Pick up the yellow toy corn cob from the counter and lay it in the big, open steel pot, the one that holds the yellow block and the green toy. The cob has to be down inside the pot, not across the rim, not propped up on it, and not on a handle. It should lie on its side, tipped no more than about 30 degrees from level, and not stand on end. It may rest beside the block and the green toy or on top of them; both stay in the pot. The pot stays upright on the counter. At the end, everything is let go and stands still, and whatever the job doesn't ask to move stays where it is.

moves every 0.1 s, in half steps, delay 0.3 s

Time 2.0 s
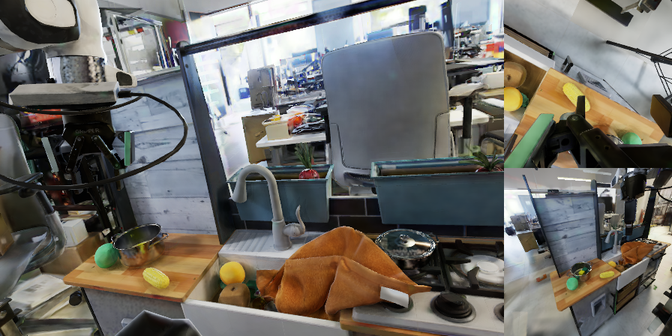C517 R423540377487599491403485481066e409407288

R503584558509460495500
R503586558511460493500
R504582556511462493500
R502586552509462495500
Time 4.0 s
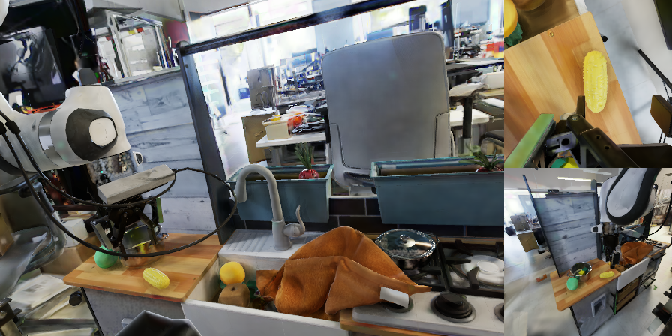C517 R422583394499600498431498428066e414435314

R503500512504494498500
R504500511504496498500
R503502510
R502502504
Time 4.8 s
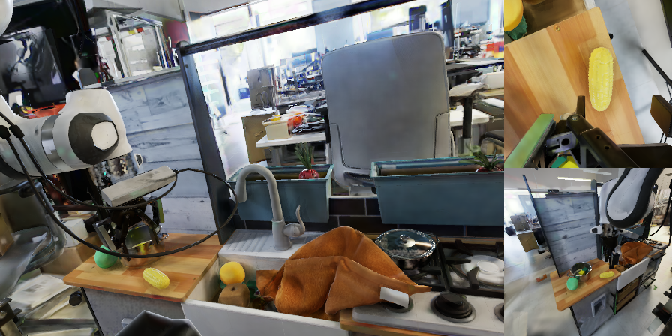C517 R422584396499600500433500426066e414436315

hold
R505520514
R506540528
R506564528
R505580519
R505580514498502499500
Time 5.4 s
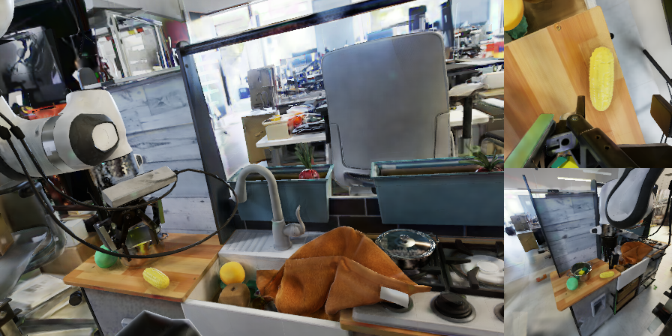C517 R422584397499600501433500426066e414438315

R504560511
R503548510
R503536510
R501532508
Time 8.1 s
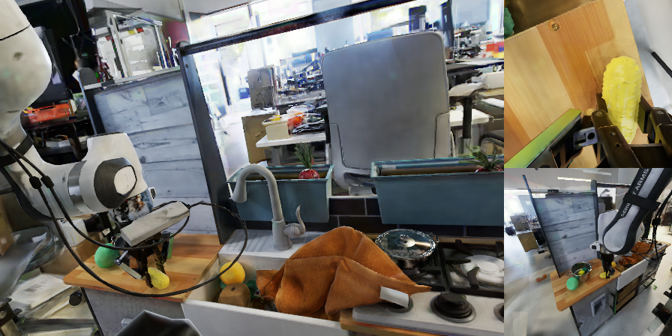C517 R423605399500600500432500426032e414454322

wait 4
R499476494
R497452490
R494410498
R488372503
R474360520497494500490
R458362531493490502490
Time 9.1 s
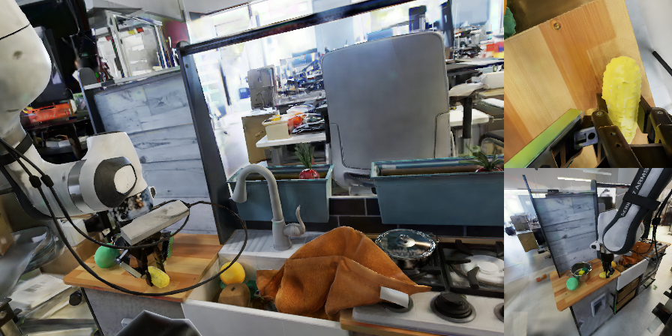C517 R423604400500600501432501426031e414453322

R449396542492486501490
R446432552492486501490
R455462554493486502490
R457486561493486502490
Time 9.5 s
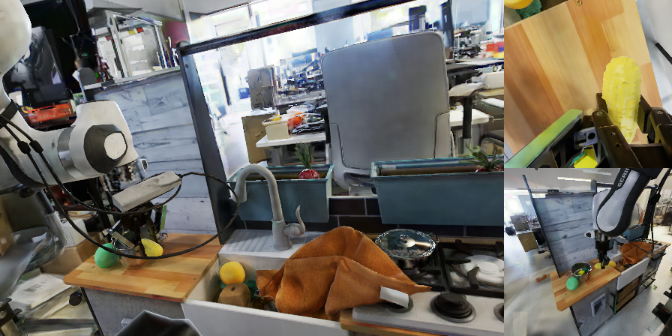C517 R421587407500600503434503425031e412445319

R463502567493486502490
R464510568493486502490
R474512553495488503490
R477512548496488502490
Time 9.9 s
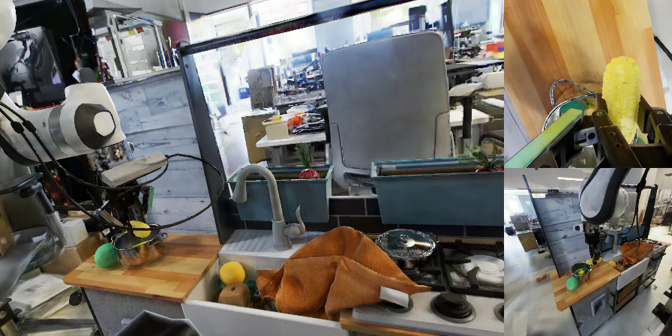C517 R413580417501600502438502422031e409446320

R481510541496488502490
R483508538495488503490
R483506532495488503490
R486504527495488503490
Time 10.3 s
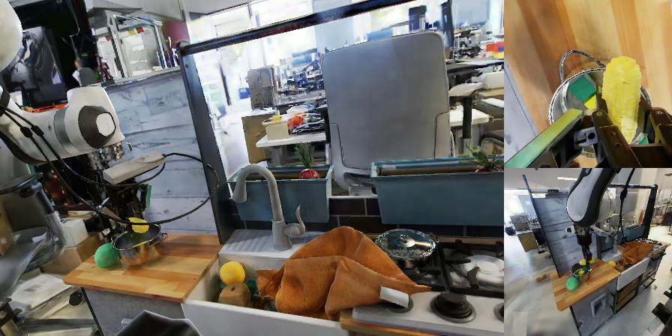C517 R409581424501600502440502420031e407452323

R487502523495490503490
R488502519495490503490
R488500516495490503490
R488500516495490503490
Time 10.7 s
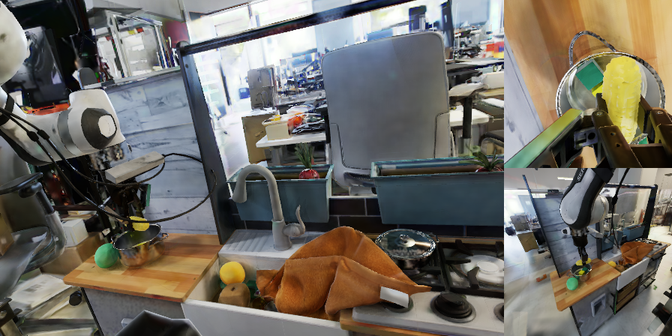C517 R407583429501600502442503418031e405458325

R489500511495492503490
R492498507495492503490
R494498501495492503490
R497496498495492503490
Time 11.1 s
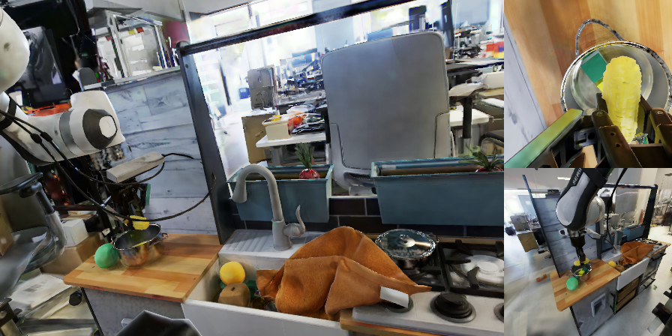C517 R406583432501600502443503418031e405462325

R497496495495494503490
R497494495495494503490
R497494495496494505490
R497496498496496505490
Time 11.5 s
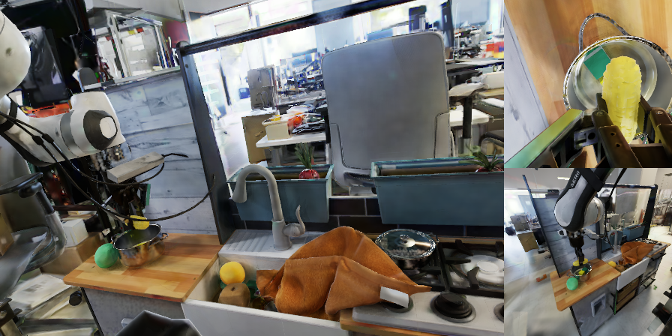C517 R405584433502600502444503417031e404464326

hold
hold
hold
hold
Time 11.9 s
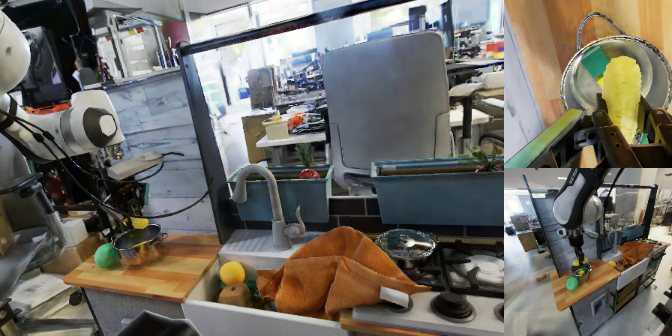C517 R405583433501600500446501416031e404464326

hold
hold
hold
hold
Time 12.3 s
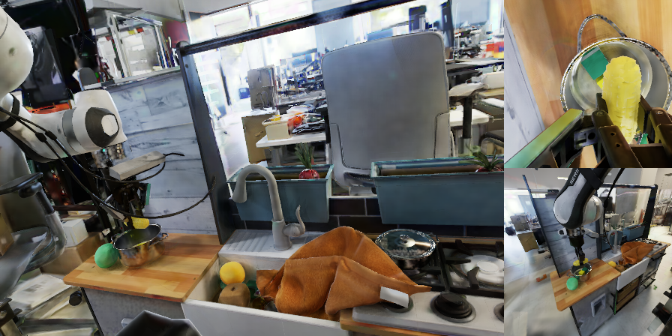C517 R405583432500600499447500416031e405465326

hold
hold
hold
R499522504
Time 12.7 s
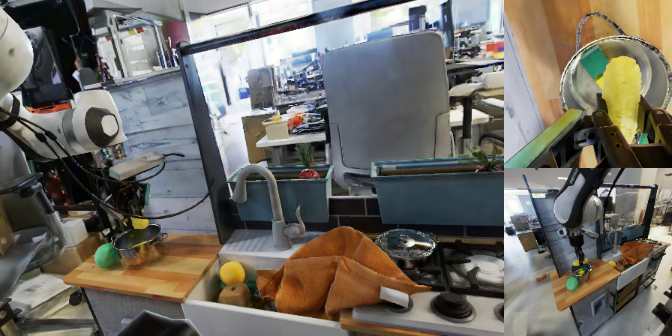C517 R405583433499600500446499416031e405465326

R497540508
R495546509
R495550509
R495546509
R495538509
R497532508
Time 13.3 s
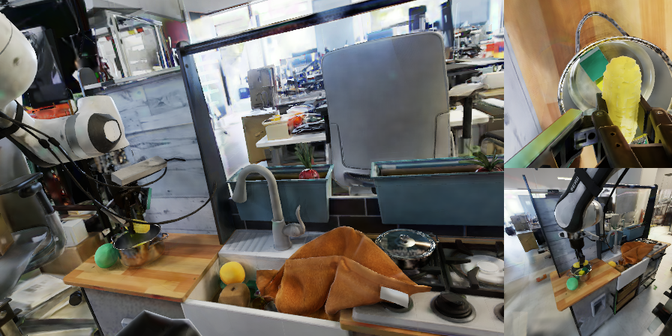C517 R405587433499600499446499416031e405468326

R497526508
R496522505
R499520502
R498518499
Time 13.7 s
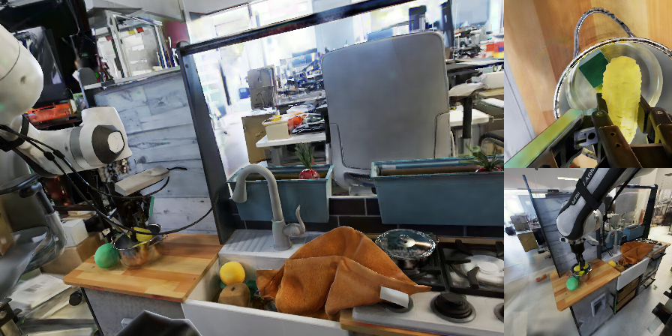C517 R404593433499600499446498416031e404474327

R498516499
R499512502
R499508504
R499504504
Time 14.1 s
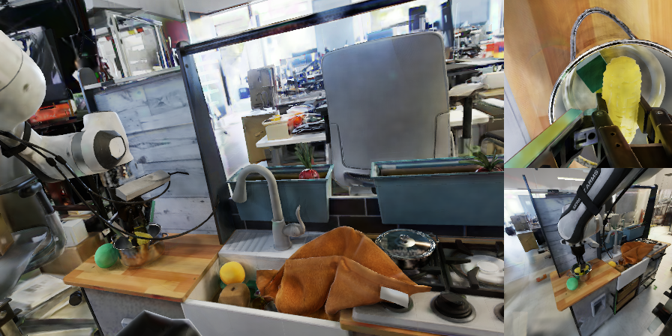C517 R404596432499600498446498416031e404476327

R499504507
R499502507
R499502507
R499502507
R501504506
R502504504
R504502501
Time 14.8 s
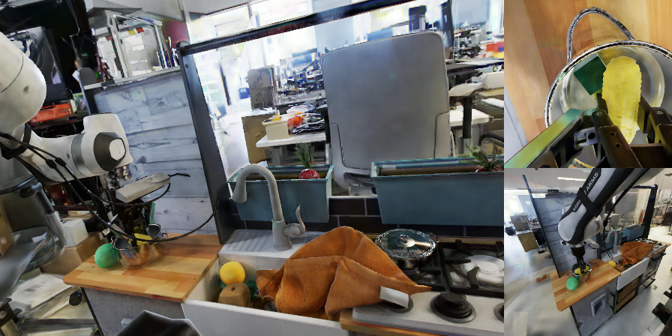C517 R404597432498600498446498416031e404477327

hold
hold
hold
hold
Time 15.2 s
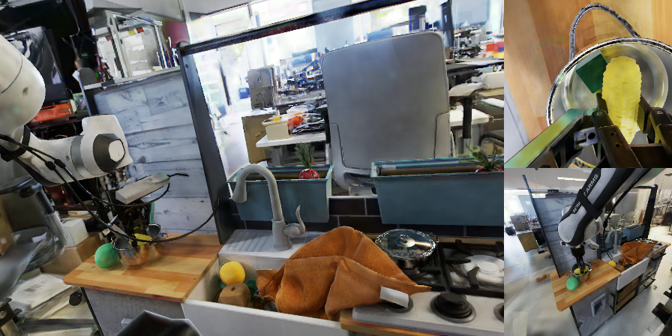C517 R404597432499600500447499415031e404477327

hold
hold
R498500499500502500520
R498500499500502500520
R498500499500502500520
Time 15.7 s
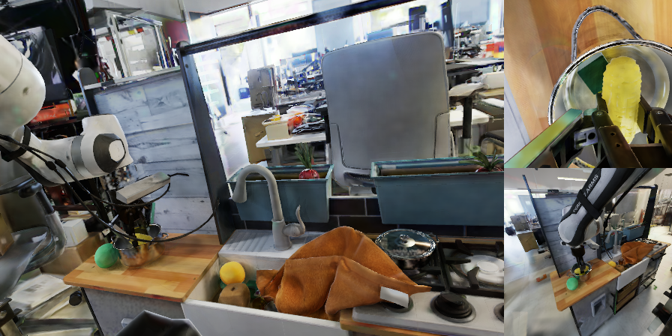C517 R404597432500600500447500415031e404477327

R498500499500502500513
hold
hold
hold
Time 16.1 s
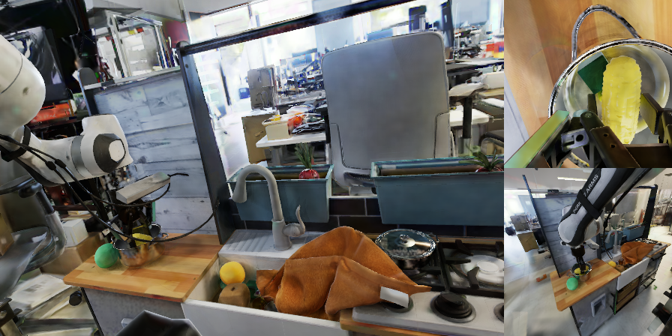C517 R404597433500600500447500415049e404477327

hold
hold
hold
hold
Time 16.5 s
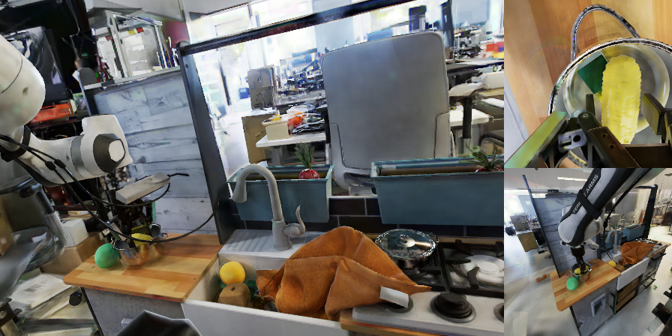C517 R404597433500600500446500416051e404477327

hold
R499476494
R500454490
R500414480
R501380470
R504356460
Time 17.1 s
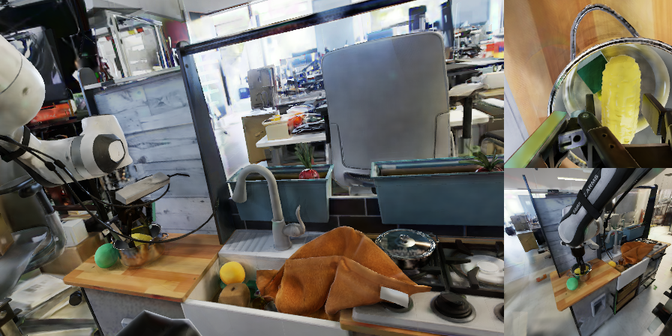C517 R404597433499600500446500416051e404476327

R503344451
R504386452
R502430456
R498472460493498502500
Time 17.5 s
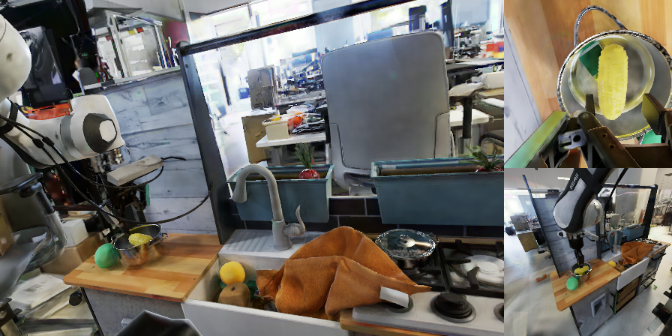C517 R404583433500600502446502416051e404463326

R496494469495498503500
R496500479
R496496492
R497492500
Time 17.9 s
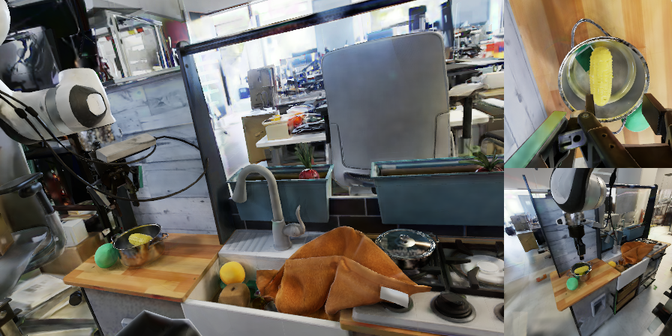C517 R404571429501600501446501416051e405451323

R498490506
R499492504
R499498504
hold
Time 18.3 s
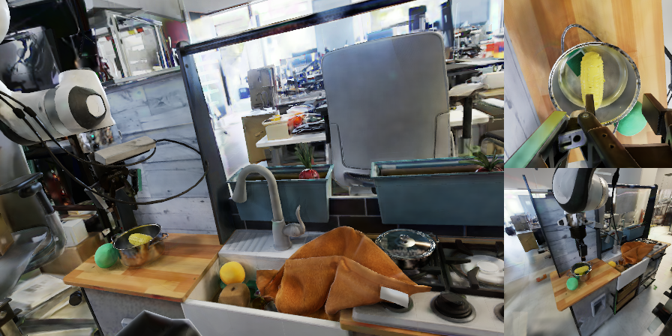C517 R404572426500600500445500416051e405449322

hold
hold
hold
hold
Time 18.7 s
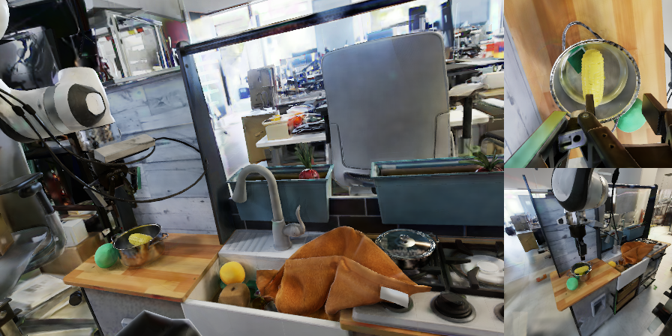C517 R404571427499600500446500416051e406449322

hold
hold
hold
hold
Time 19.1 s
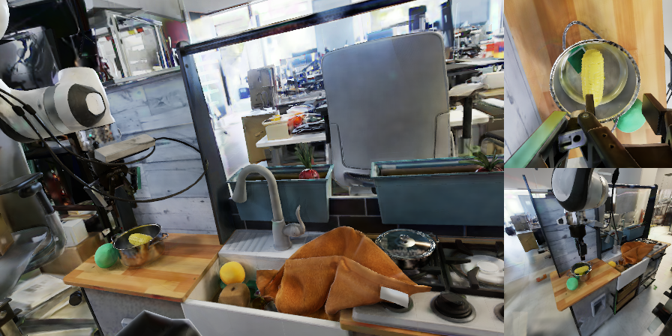C517 R404571427499600500446500416051e406449322

hold
hold
hold
hold
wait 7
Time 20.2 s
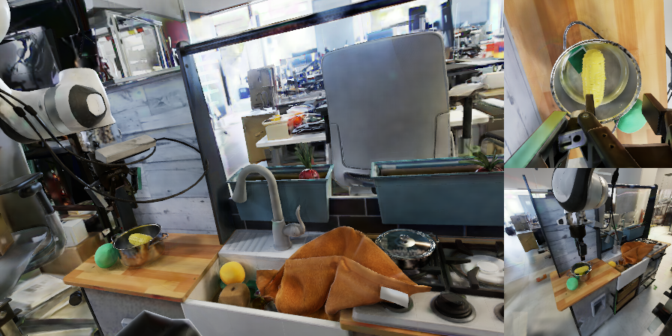C517 R404571427499600500446500416051e406449322

done
